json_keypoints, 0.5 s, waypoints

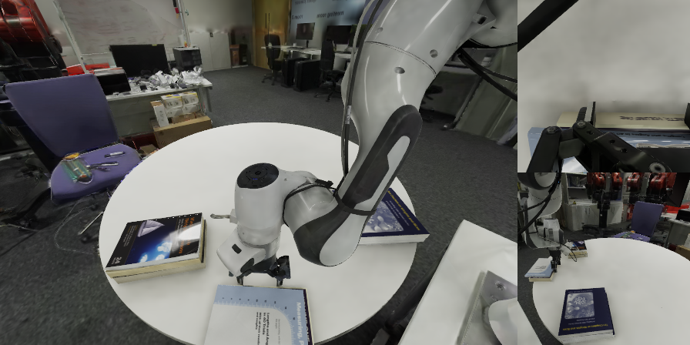R 436 310 15, -2 4 -100, -68 -74 -2, 87. Camera 228 464 562, 63 -50 -60, -64 -77 -3
{"arm": {"points": [437.7, 304.9, 135.3, 472.0, 349.3, 16.4, 399.4, 270.4, 14.4]}}

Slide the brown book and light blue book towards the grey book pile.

{"arm": {"points": [415.9, 318.2, 136.8, 446.4, 363.3, 17.1, 375.5, 282.4, 16.9]}}
